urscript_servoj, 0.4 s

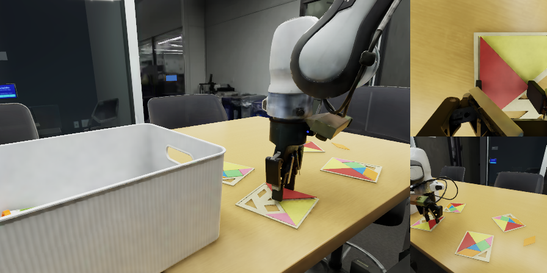R joints -19 -2 43 -155 2 154 -1, 376 161 16, -1 1 -100, -37 93 2, 59. Camera 26 535 273, 86 -45 -26, -47 -88 -2
servoj([-0.3391, -0.0290, 0.7432, -2.6975, 0.0434, 2.6853, -0.0133])
rq_move(84)

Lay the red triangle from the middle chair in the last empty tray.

servoj([-0.3322, -0.0405, 0.7420, -2.7025, 0.0288, 2.6929, -0.0001])
rq_move(201)
